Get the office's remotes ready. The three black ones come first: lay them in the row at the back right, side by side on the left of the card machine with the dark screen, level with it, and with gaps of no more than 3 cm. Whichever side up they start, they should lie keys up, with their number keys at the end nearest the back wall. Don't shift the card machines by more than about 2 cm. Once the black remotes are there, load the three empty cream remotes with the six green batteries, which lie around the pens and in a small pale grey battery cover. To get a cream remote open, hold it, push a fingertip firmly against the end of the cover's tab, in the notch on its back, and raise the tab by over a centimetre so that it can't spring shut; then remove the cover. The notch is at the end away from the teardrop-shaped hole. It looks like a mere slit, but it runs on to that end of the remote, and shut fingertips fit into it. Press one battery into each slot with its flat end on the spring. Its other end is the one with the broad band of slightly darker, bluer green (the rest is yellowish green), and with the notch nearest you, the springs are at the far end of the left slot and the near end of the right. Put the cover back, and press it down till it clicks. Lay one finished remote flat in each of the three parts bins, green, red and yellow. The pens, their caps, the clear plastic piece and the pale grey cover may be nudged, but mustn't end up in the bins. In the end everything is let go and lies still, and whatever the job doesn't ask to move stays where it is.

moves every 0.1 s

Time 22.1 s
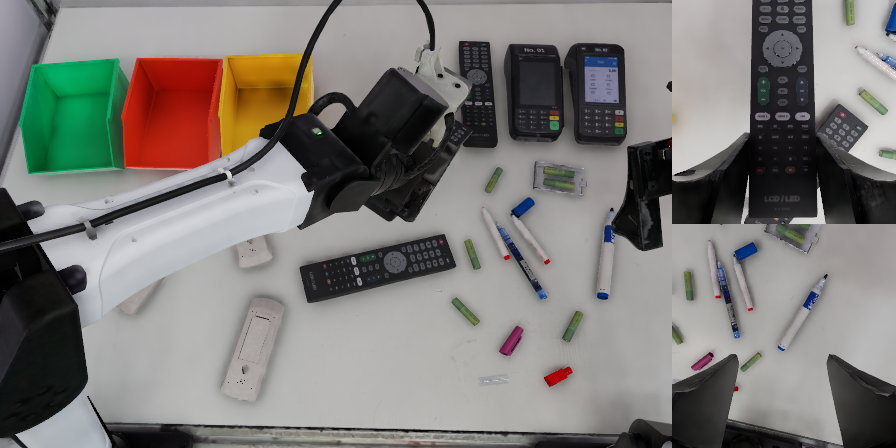C565 R582633315486583554597501523073 L516648334539576552578502438050

L521494566512455497490
L521493564514457496490
L523493562515463494490
L524493560516468492490
L516505556514476493490
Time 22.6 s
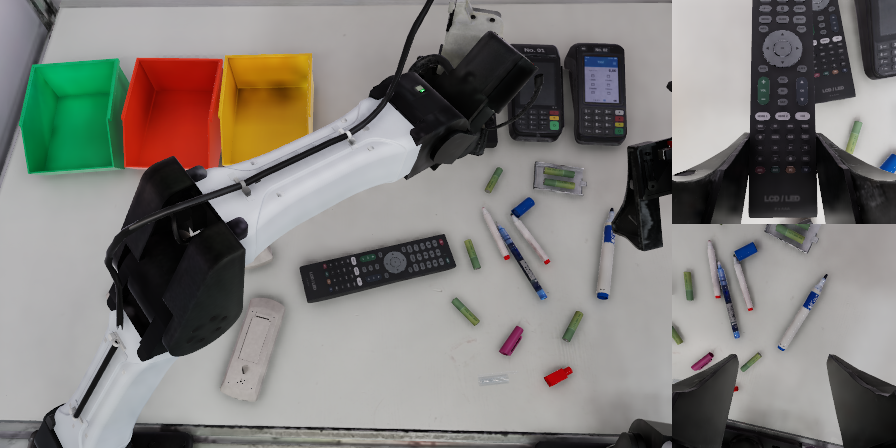C565 R582633315486583554597501523073 L533650359516565574597502478050

L507516553511481495490
L496522543508486497490
L490521538506489498490
L484512532506490499490
L487500531507491497490
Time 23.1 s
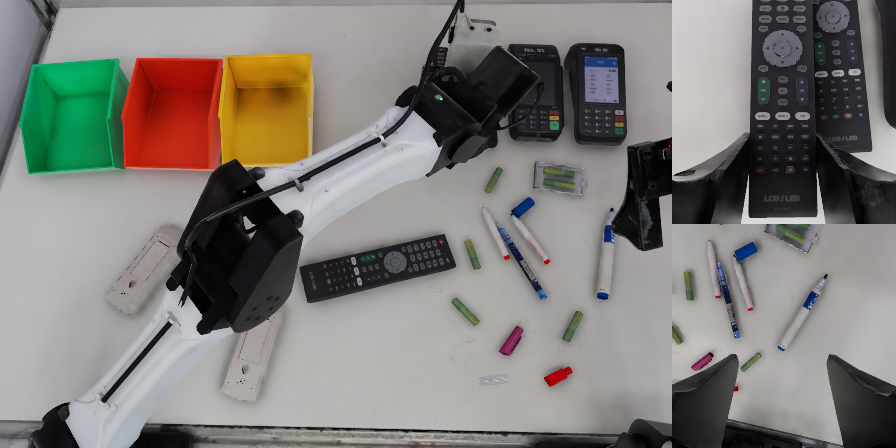C565 R582633315486583554597501523073 L535664369509564576599503486050

L492492528508493496490
L494489524508494496490
L495488520508494497490
L494487517507494497490
L493487516507494498490
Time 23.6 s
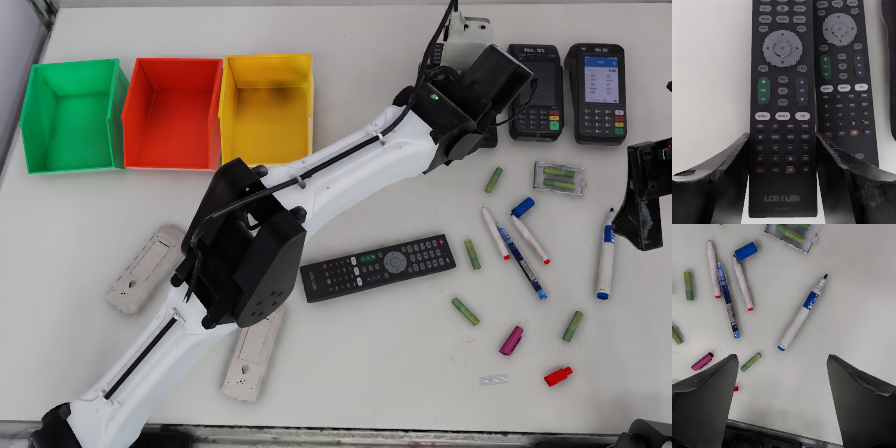C565 R582633315486583554597501523073 L536666371509563577599501487050

L493487516506494498490
L493486516506494498490
L492487515506494498490
L491489513505495499490
L493492509504496499490
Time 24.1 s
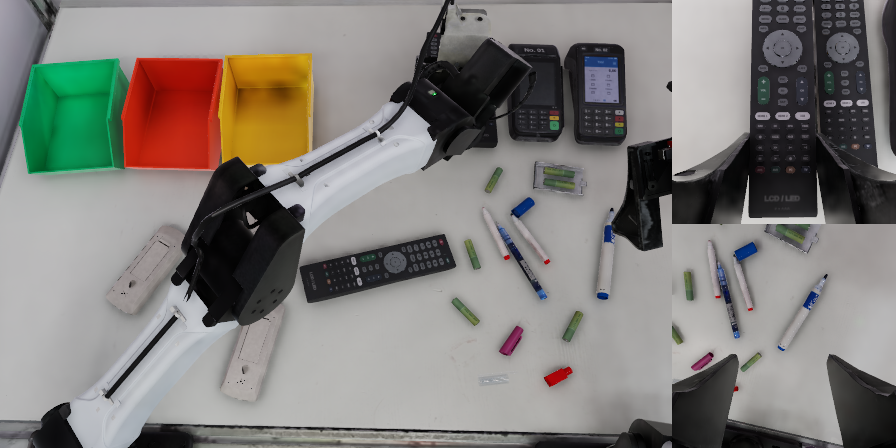C565 R582633315486583554597501523073 L535664374508560580600501490050

L496494505502498499490
L500496501
L502498498
L502498497
L502498497
L501498498
L501498498
L500499499
L501499498
L500499498
L501498499
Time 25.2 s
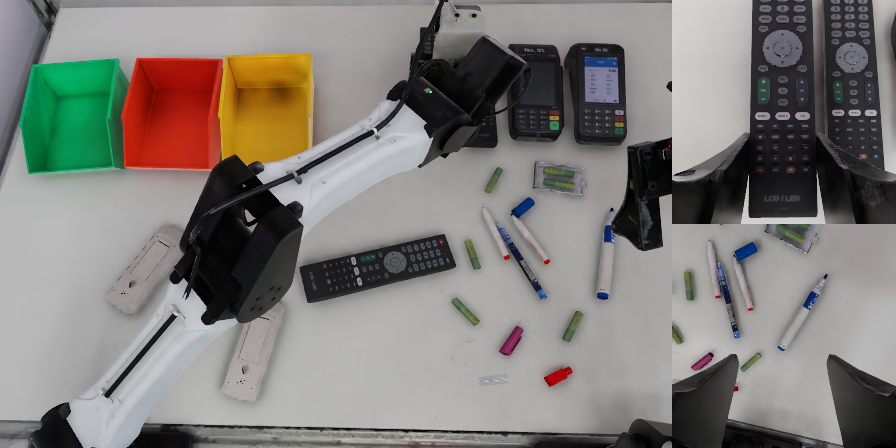C565 R582633315486583554597501523073 L533664376505559581600501493050

L501496500
L502493500
L502494500
L501501500499500498490
L499509500497501498490
L499514499497501499490
L500519498496501500490
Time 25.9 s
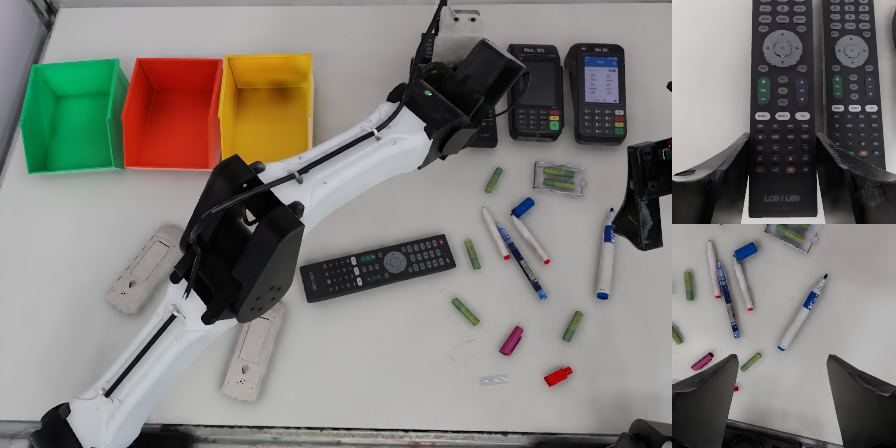C565 R582633315486583554597501523073 L534666375507560580600500492050

L499519499497500501490
L498518501
L498517501
L498517501
L498517501498500502514
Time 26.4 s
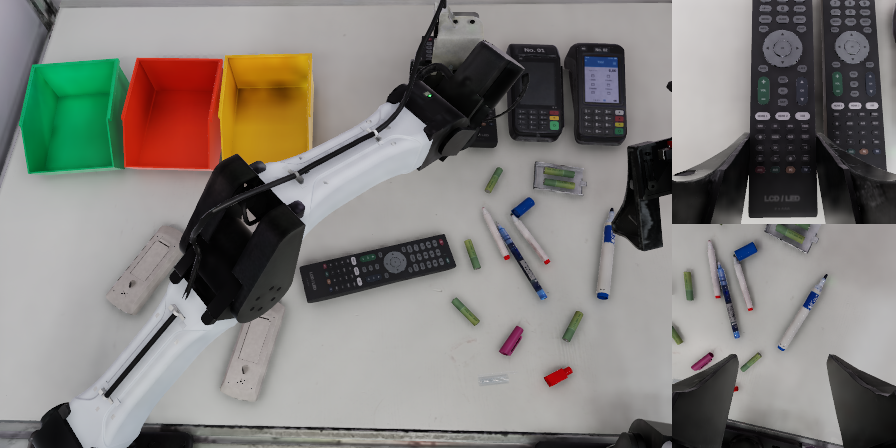C565 R582633315486583554597501523073 L534666375507561579600499492050

L498517501498500502512
L498517501498500502510
L497517501
L497517500
L498517500
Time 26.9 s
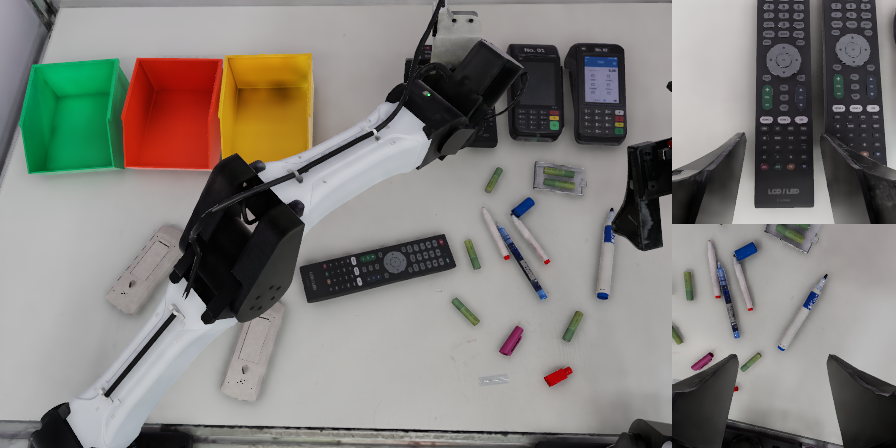C565 R582633315486583554597501523073 L533666375507561579600499492062

L499516499498500502500
L499513498
L500506498
hold
L501496499
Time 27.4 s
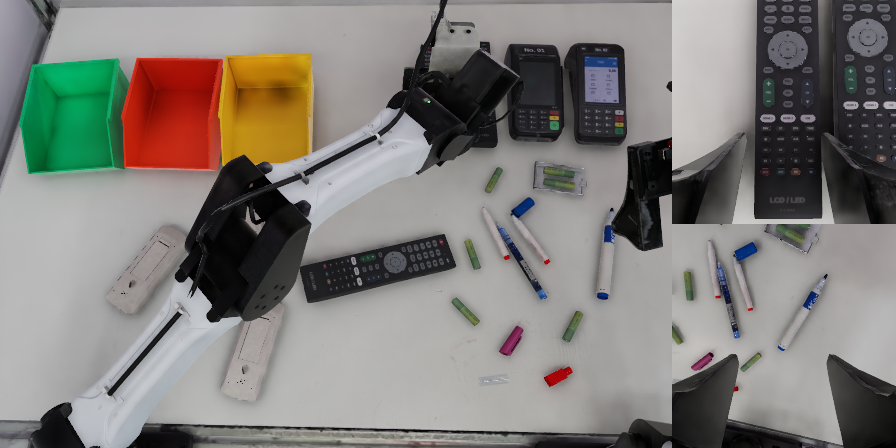C565 R582633315486583554597501523073 L533671375506562578600501492062

L501496500
L501497500
L501497500
L501496500
L500497500
L500497500
L500497500
L500497500
L500485500
L499474499502500499500
L500459501504500497500
L500448502506499495500
L496446493506498496500
L492446484504498498500
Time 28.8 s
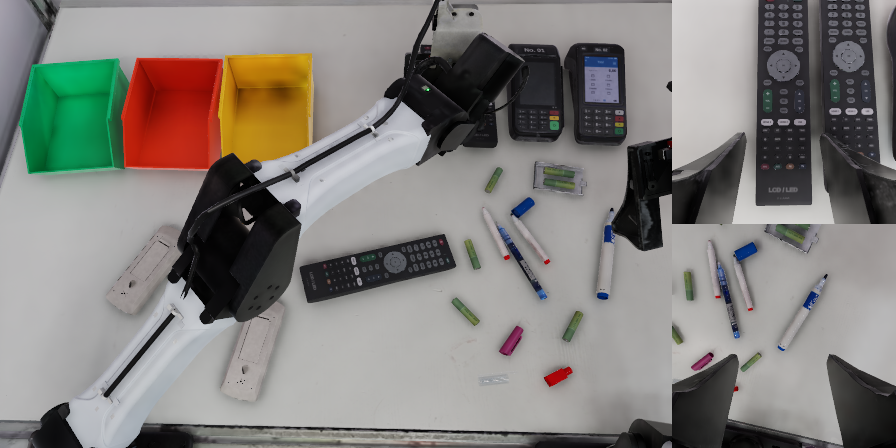C565 R582633315486583554597501523073 L534664376508560580600498492062

L487450465501497501500
L486455448498497504500
L500456434496502505500
L513453428495508504500
L509461429493519505500
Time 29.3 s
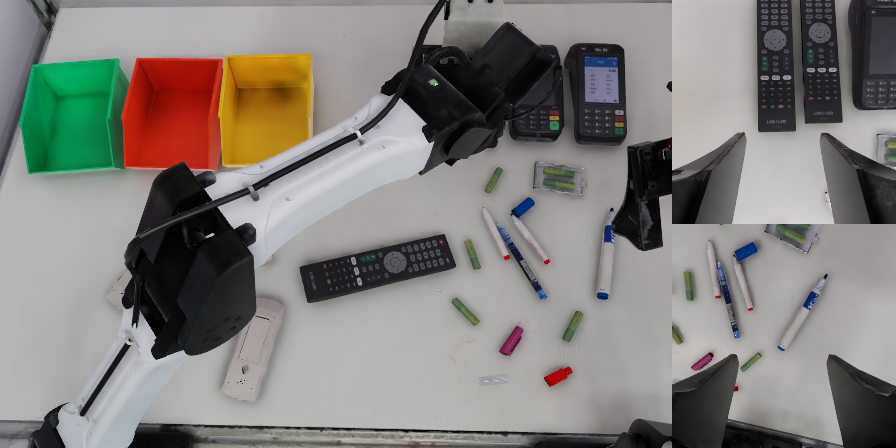C565 R582633315486583554597501523073 L535643358512561579599496488062

L498471430490528507500
L477486436488538509500
L467495442489546509500
L463503445492552506508
L464505449496556502508
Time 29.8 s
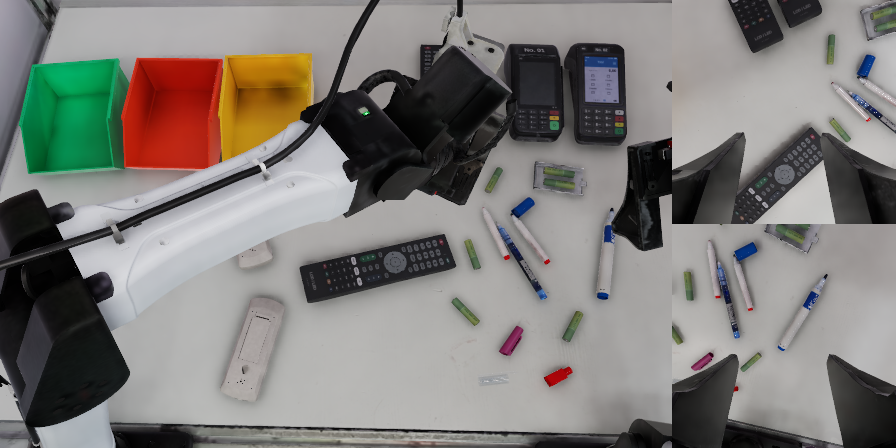C565 R582633315486583554597501523073 L523639333536574557585500447066

L468503450502559497511
L472501448506562493505
L474497456513556488508
L476494464518549483505
L484514474517536484500
